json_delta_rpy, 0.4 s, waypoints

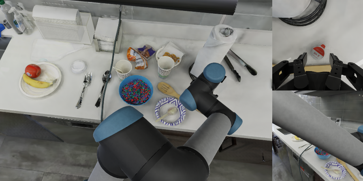R 578 -404 63, 16 -14 -98, -65 -76 0, 50. Camera 142 -74 950, 46 0 -89, 0 -100 0

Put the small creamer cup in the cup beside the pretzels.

{"arm": {"position": {"x": 2.6, "y": -1.3, "z": -23.7}, "rotation": {"roll": 0.0, "pitch": 0.1, "yaw": 0.1}, "grip": 0.54}}
